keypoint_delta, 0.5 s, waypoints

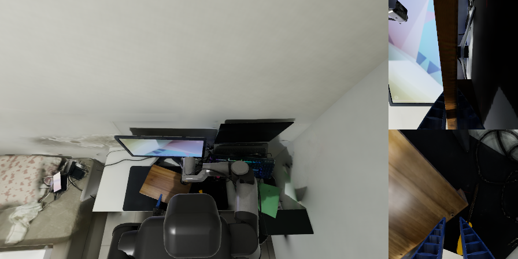R -27 1130 226, -1 100 0, 87 1 49, 20. L -222 1165 139, 14 0 99, 0 100 0, 11. Camera 1239, 0 87 49, 100 0 0

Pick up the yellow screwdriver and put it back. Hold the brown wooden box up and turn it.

R500519500504501503496501498 L497502501498490500498512500
